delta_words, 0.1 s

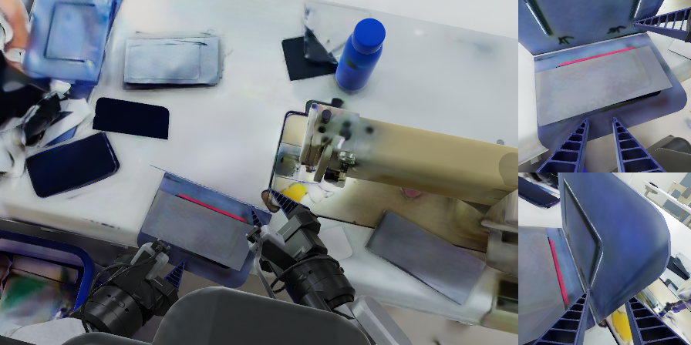R 7 1089 191, -49 39 78, 68 -38 62, 44. L -147 1121 98, 45 66 60, 80 0 -61, 32. Camera 1134, 0 98 22, 100 0 0

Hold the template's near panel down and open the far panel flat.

R left 1 down 8 away 8 tipnear 4 cw 6 tipleft 6 open 1 L left 1 down 2 near 2 tipaway 0 open 1
